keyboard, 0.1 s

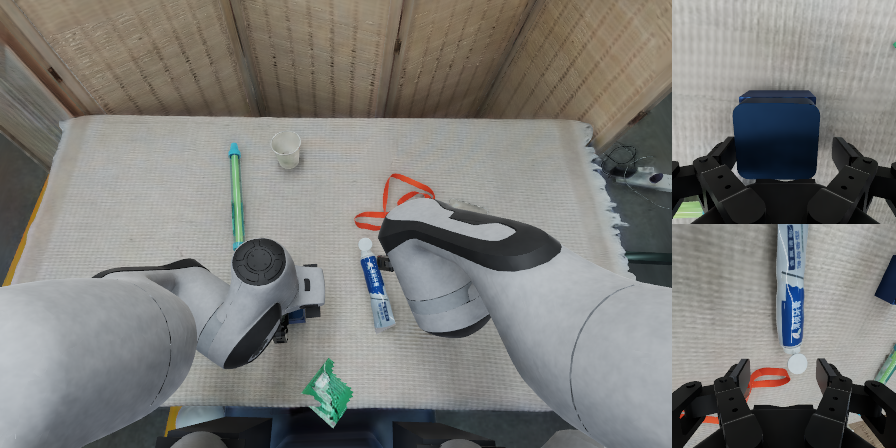R 125 732 241, -36 88 32, -93 -30 -22, 60. L -111 804 155, -4 100 0, 8 0 -100, 85. Camera 846, 0 92 40, 100 0 0

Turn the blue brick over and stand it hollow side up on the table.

R> a1
